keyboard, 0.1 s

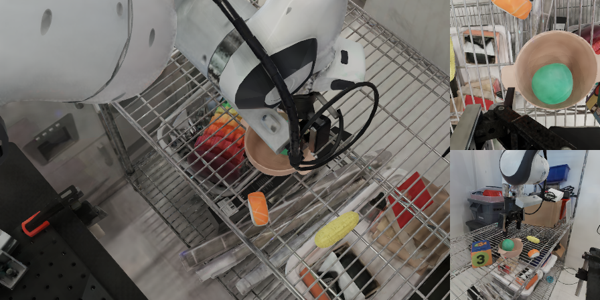R 100 735 397, 2 100 0, -63 1 78, 88. Camera 852, 0 90 44, 100 0 0

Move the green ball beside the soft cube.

> d1 f2 w2
